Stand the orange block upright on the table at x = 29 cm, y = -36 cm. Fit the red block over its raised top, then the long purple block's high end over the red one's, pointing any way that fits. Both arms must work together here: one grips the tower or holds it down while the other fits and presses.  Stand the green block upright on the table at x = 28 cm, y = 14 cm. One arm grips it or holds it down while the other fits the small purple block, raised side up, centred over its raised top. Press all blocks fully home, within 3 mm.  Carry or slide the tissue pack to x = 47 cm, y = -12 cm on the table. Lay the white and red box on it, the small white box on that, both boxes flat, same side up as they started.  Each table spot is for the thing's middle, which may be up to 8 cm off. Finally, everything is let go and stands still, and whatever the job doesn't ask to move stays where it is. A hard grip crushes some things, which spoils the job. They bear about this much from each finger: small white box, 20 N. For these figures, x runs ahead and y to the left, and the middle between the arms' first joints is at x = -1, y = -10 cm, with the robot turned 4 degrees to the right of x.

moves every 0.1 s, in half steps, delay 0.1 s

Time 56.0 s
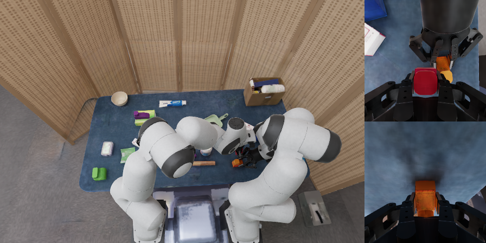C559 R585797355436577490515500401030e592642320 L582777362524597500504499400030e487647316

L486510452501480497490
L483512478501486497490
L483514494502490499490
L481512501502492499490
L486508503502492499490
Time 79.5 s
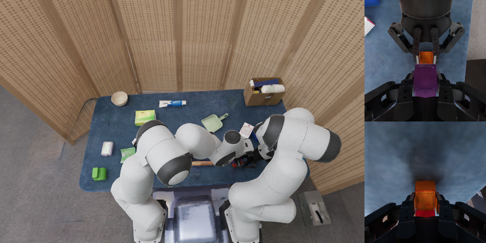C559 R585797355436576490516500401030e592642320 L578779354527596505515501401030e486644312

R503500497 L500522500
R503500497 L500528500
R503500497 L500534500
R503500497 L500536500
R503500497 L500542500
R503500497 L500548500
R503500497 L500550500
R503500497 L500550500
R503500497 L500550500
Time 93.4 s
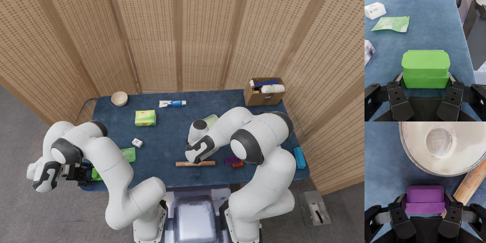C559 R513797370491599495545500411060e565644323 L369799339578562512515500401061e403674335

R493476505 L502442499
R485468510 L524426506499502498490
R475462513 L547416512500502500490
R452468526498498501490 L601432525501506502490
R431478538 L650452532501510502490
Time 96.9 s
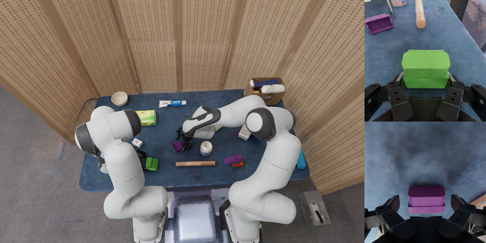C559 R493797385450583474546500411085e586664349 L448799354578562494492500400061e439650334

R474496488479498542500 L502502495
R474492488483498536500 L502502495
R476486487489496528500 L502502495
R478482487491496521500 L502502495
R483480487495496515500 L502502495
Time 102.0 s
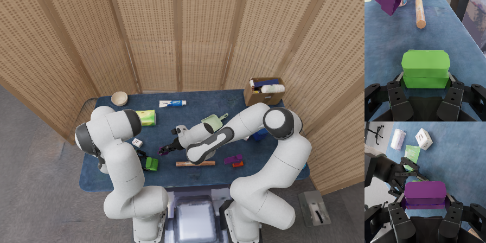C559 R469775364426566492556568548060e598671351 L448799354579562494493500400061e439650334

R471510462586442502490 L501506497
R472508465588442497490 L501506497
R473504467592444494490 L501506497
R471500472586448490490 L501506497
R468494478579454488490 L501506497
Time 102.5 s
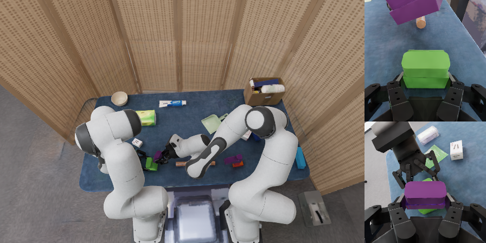C559 R462777355422562499526535590060e583669353 L448799354579562494493500400061e439650334

R464492488562464490490 L501506497
R460492500550474490490 L501506497
R454496515533486492490 L501506497
R447500524521494492490e446492480 L501506497
R448504526512498493490e458502490 L501506497
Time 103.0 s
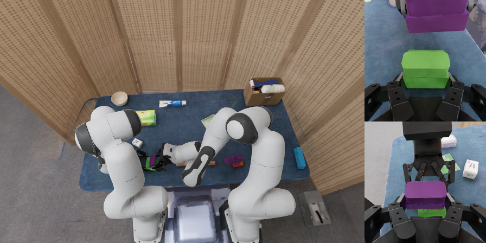C559 R455777350423564503508505600060e564663347 L448799354579562494493500400061e439650334

R449506523507498495490 L501506497
R461514515 L501506497
R470522511 L501506497
R477522508 L501506497
R482522509 L501506497
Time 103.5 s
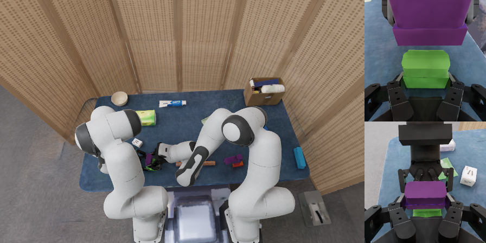C559 R450777352424564506508501600060e560663346 L448799354579562494493500400061e439650334

R482518509 L501506497
R483514511 L501506497
R483512511 L501506497
R483510511 L501506497
R484510508 L501506497
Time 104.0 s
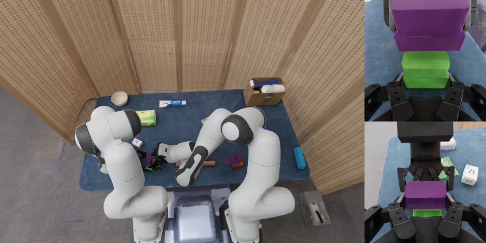C559 R450779353424565505508501600060e559665347 L448799354579562494493500400061e439650334

R489506504 L501506497
R494504502 L501506497
L501506497
L501506497
L501506497
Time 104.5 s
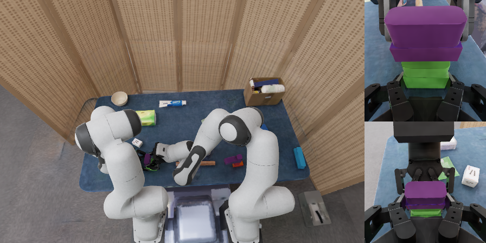C559 R448780353425565505507501600060e558666347 L448799354579562494493500400061e439650334

L501506497
L501506497
L501506497
L501506497
L501506497
L501506497
L501506497
L501506497
L501506497
L501506497
L501506497
L501506497
L501506497
R499500496 L501506497
R493504494502500499490 L501506497
R493508494 L501506497
R493512494 L501506497
R492516495 L501506497
R492518496 L501506497
R493520498 L501506497
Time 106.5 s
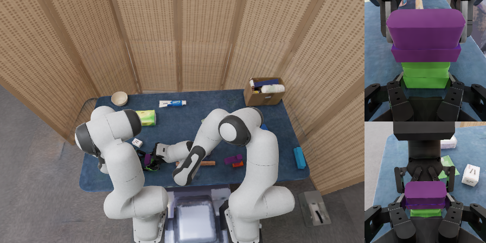C559 R448781353425566505507500600060e557666347 L448799354579562494493500400061e439650334

R491522499e489526517 L501506497
R489522500e487530517 L501506497
R487522499 L501506497
R487518499 L501506497
R489520500 L501506497
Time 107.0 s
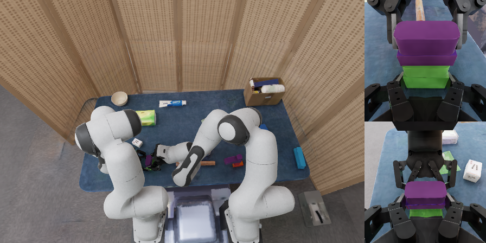C559 R449784353426567505507499600060e557668348 L448799354579562494493500400061e439650334

R491526499 L501506497
R491530499 L501506497
R494536500e513556540 L501506497
R496540500e519562544 L501506497
R500536500 L501506497
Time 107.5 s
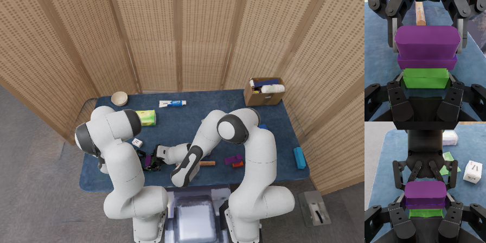C559 R448785353425566507507498600060e557671350 L448799354579562494493500400061e439650334

R502540499 L501506497
R503544497 L501506497
R503544497e518560536 L501506497
R503536497e517550530 L499506498
R501528497 L499506498
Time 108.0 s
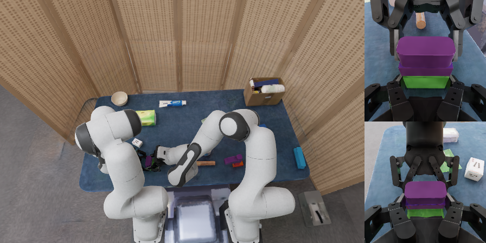C559 R448789353425566506507498600060e560676355 L448799354579561494493500400061e439650334

R501520497 L497506499
R501518497 L497506499
R500518496 L497506499
R500518496 L497506499
R500518496 L497506499
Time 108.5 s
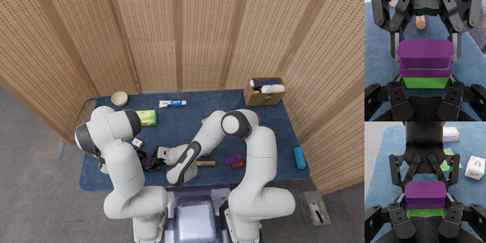C559 R448789353425566506507499600060e562679357 L448799354579561494493500400061e439650334

R500518496 L497506499
R500518496 L497506499
R500518496497500499525 L498500501499500503524
R500518496497500499525 L500494500499500503524
R500504496497500499525 L500494500499500503524
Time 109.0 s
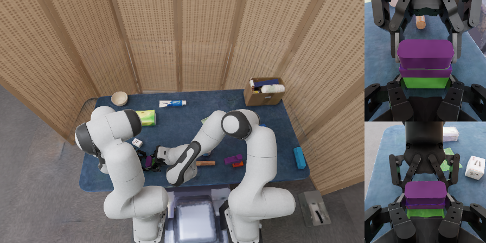C559 R448789353425566506507499600063e562679357 L448799354579561494493500400064e439650334

R500490496497500499519 L501494502498500501518
R508474497498500501506 L491484503500500500506
R516462498 L481474505
R531454497 L468464505
R544450497 L458452507
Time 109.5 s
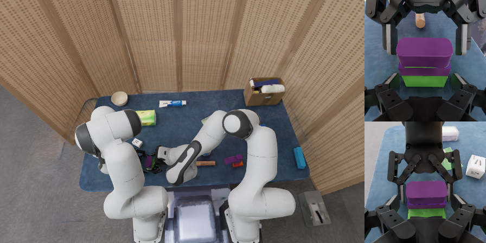C559 R449789353424565506508501600085e564679357 L448800354578562495493500400085e439650333

R561436499500500494500 L444432510
R573422503500502489500 L436410513
R592424530493516470500 L433400557498500507475
R608434556484532451500 L436400598497498516475
R618444578480546435500 L443404634496496523477
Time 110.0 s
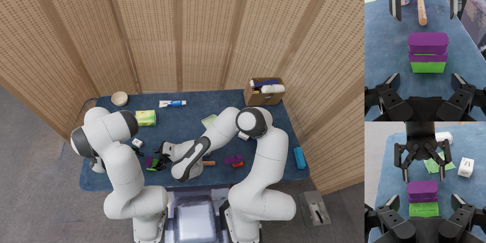C559 R457780355426567505511506599085e574670352 L437794358576565496493502400075e438648330

R622444594479552425500 L449410651495498527492
R621438602482558421500 L451418655494498530500
R617430610484562421500 L449426655493500533500
R613422616487564426500 L445432652494498534500
R603414611490564431500 L441434652492498537500
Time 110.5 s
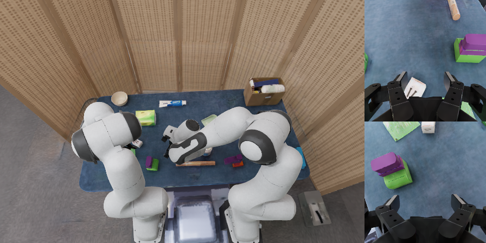C559 R481775372468595502546513588085e568643322 L427780389564577500497503400060e441645327

R610424600490566444500 L436442649492496537500
R619442592490570455500 L434452650490496538500
R635460582493572469500 L433480648490496536500
R648466571495574476500 L433502646490496536500
R659466561500576483500 L439524629491496533500e499564584
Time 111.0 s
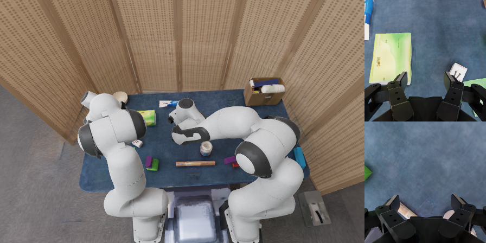C559 R501769386494600497576506565085e566639313 L419771414550587503500504400060e444648331

R671462554506578487500 L445536610490496529500e497566578
R677458547508580488500 L454532583490496525500
R682458537509582490500 L457520563492496520500
R679460530512582491500 L460504542493496515500
R676462527512580493500 L466490530494496513500
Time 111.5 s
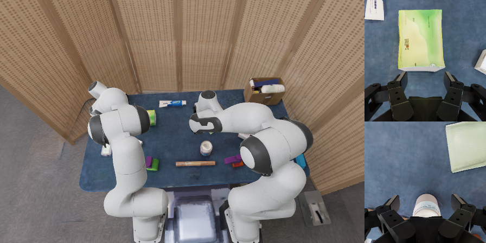C559 R532770396498600495597503525085e571638312 L414779432539592502501502400060e444658343

R668470523516576492500 L470482517493496511500
R662478523519572493500 L474478512495498508500
R656492517523568492500 L477476506495498508500
R652502514524562491500 L480478503494498507500
R651510510527558488500 L480478503494498507500
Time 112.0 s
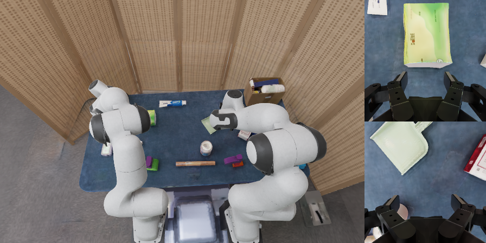C559 R564773400499600499599501484085e577637310 L413780434537593503501502400060e444660346

R649516511527554488500 L482480502494498507500
R630514512526548488500 L484480504494498507500
R610514515524542489500 L492484501
R582508519520534491500 L499490498
R559504521517528494500 L502496495
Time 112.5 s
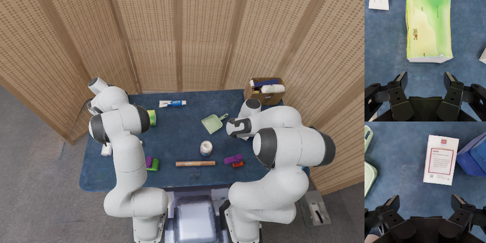C559 R592780398507599509589498455085e583637311 L410778435533594501502500400060e444660346

R536496523514520497500 L502498495
R524490523514514497500 L502500495
R513482523511510496500 L500500496
R508480523511510496500
R504478522511508496500
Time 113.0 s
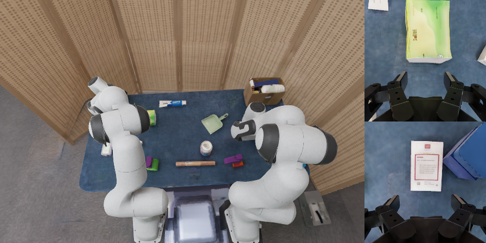C559 R596782398507599510587499450085e585638313 L410778435534594500502499400060e444660345

R504478522511508496500
R504478522511508496500
R504478522511508496500
R504480518509506497500
R502482512506506498500
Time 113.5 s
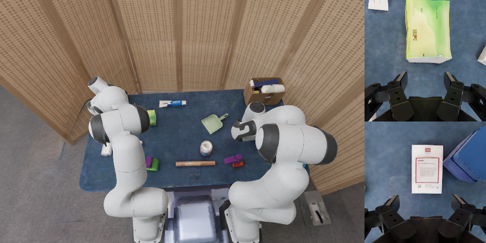C559 R596781400509599513586499449085e585638313 L410778435534594500502499400060e444660345

R500484506
R500486504
R499488503
R499490498
R500494496
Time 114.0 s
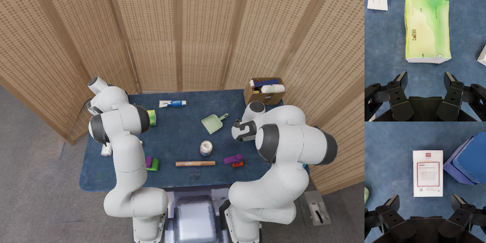C559 R597780402509598515585500447085e585638313 L410778435534594500502499400060e444660345

R502498493
R501500491
R501502491
R500502494
R499502496
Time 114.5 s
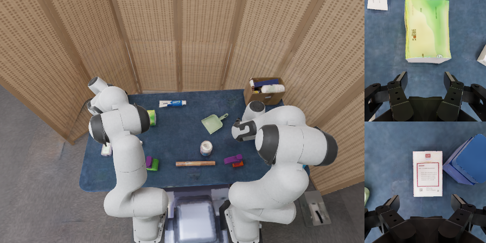C559 R597779402510598515585500447085e584638312 L410778435534594500502499400060e444660345

hold
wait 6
L501530502
L501560502
L501588502
L501610508
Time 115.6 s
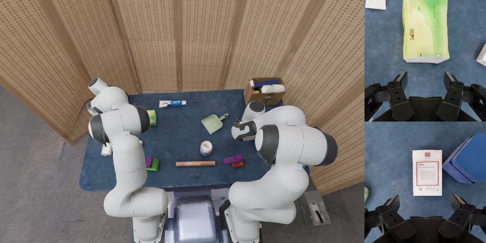C559 R597779401510598514585499447085e584638312 L410781433533594499502499400060e444661346

L512608515
L523596521
L541568523505500496500
L556540524507502495500
L576522521507508495500
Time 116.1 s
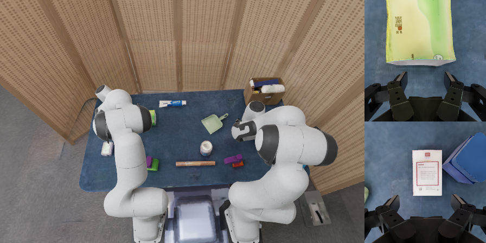C559 R597779401510598514585499447085e584638312 L415794432532595497500497400060e445665350

L594514517505514496500
R503512501 L614510509505520496500
R505526502 L628506500505524496500
R508538504 L633502489505526496500
R509550507 L632500481503528497500
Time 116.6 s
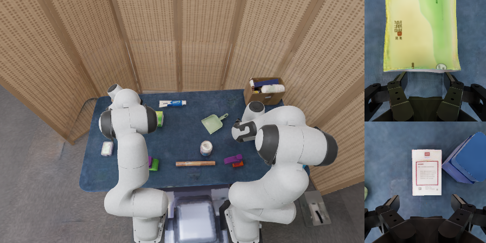C559 R597780401511598514585498448085e585638313 L434796433533594494487498401060e451664350

R509560512 L626498471503524497500
R506566517 L618498463504522499500e526470473
R505568519 L613498454502514499500e522466468
R504566522 L611498448502508499500
R503562526 L609496443
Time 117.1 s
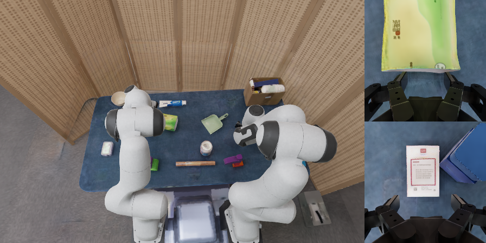C559 R598786399511598514585498447085e587640317 L458796427533594490473500404060e459660346

R505558530 L609496443
R505556530 L613496443
R507556530 L617496446500494500500
R507554530 L607496454501492497500
R506552528 L592496462501490497500
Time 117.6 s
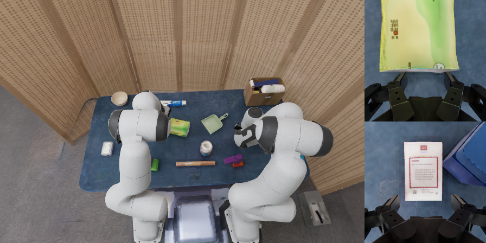C559 R599791400511598514585498447085e588643322 L475796417531594489470499405060e463655340

R506546528 L571496474501490497500
R505540526 L553496482501490497500
R505536524 L536496493500490496500
R506532523 L527496498500490496500
R506528521 L518496504500488496500
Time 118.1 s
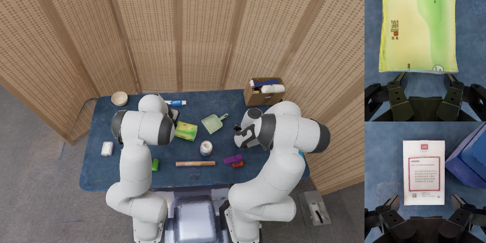C559 R599794401510598514585499447085e588645326 L486796411531595489469499405060e467652337

R506528521 L515496505500488496500
R506526521 L515496507500490496500
R504526522 L515498507500490496500
R504526518 L515498507500490496500
R502524512 L515498507500490496500
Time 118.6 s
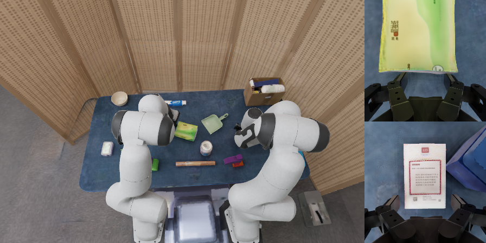C559 R599795403510598515585499447085e589645327 L487796411531594489470499405060e467652336

R500518504 L514498508501492497500
R500510500 L508498505501494497500
L504498505
R499492498
R499490498
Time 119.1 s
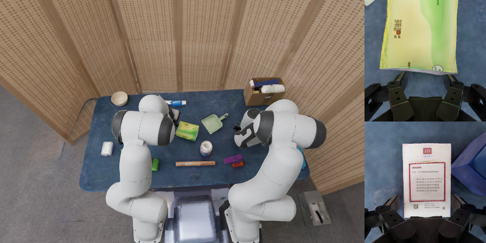C559 R599799404510599514585499447085e589648331 L488796411533594491474500403060e467652336

R499490498
R500490496
R500490496
R500490496
R500490496
R500490496
R500494494
R499496492
R498500490
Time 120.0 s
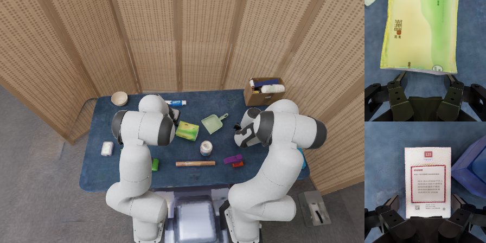C559 R599798405510598515585500447085e589648331 L488796412533594491474500403060e467652336

R498500490
R500500494
hold
hold
hold
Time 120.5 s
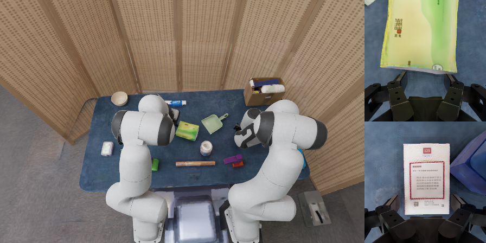C559 R599798403510598515585500447085e589647330 L488796412533594491474500403060e467652336

hold
R503502503500498500460 L479476506
R504504505500498500460 L459450509
R504504505500498500460 L414442493503504508511
R502504506500498500460 L381440472503510514511
R502504506500498500460 L351452442504514522509
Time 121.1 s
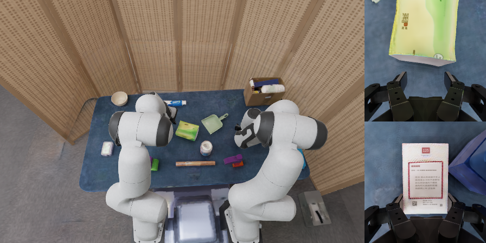C559 R599798403510598515585499447065e589647330 L482791414532594494475502403066e465650334

R502504506500498500460 L341462420505516524500
R497490510500498500460 L336470409506518528500
R492474512 L337474411509520529500
R476448522 L340474414509520529500
R462424531 L345474416508520527500
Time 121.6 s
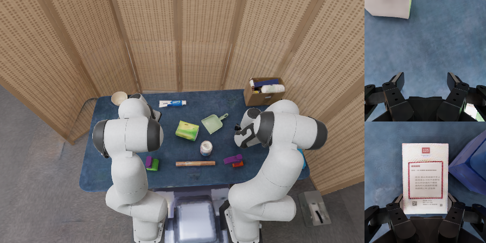C559 R599797404510599514585499447065e589647329 L452785404516599496469501405070e457642323

R438412534501508502490 L367476428506518523500
R418410532501518502490 L388478439508516521500
R382422522501540502490 L419484453506514515500
R352436516500558504490 L442488464505514513500
R329448510500570504490 L463492475502512510500
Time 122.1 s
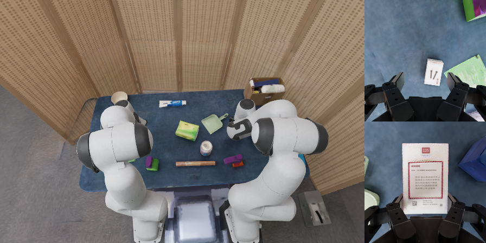C559 R586785408511599512579499438064e583642322 L429781393504600499463500407070e451638314

R318454510500574504490 L476494481501510508500
R321456511500578504490 L484496487500508504500
R325456511501578502490 L490498491501508504500
R328456514501580502490 L490498491501506504500
R326458515501580502490 L490498491501506504500
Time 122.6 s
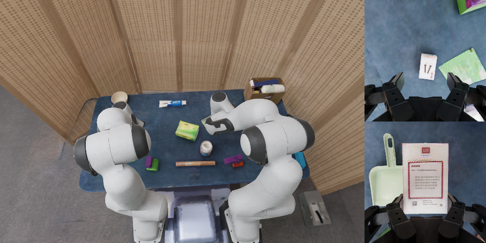C559 R554776408516599506542499409064e573641319 L426780392501600500461500408070e450637312

R325466516499578503490 L492498490500506504500
R322478519497578503490 L493498492499506503500
R320498522497576503490 L496498495
R321516523496576501490
R336534522496566501490
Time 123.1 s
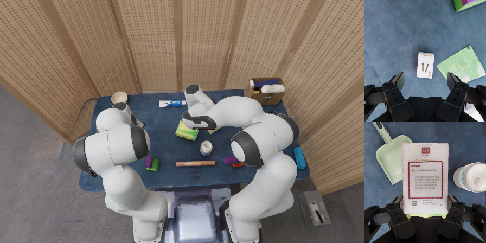C559 R524767408518598500495501400064e565643321 L425780391500600500459500409070e450637311

R348544522496558501490
R382552520494538502490
R413554519494524502490
R444548516495514504490
R465542515495508504490
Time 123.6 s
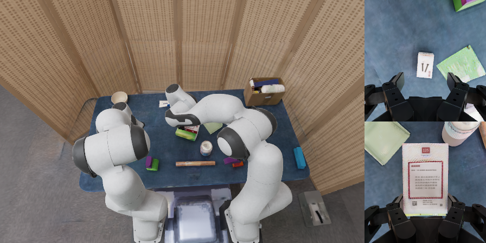C559 R503772409519598496469502405064e555650330 L425780391500600500459500409070e449637311

R476534511497506503490
R480530509497506503490
R482530509497504503490
R480534509
R480530509
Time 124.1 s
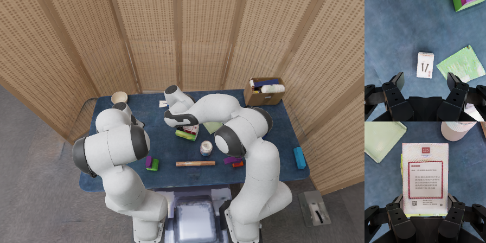C559 R502777409519598494467500406064e554653333 L425780391500600500458500409070e449637311

R478524510
R479520512
R477516513501504504490
R479514512502504506490
R479516512501504504490
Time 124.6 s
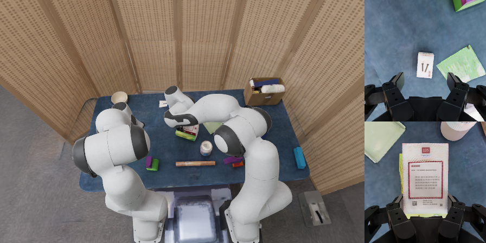C559 R501778410519598493467500406064e553654334 L425780391500600500458500409070e449637311

R480514509
R486512507
R489508504
R494504502
hold
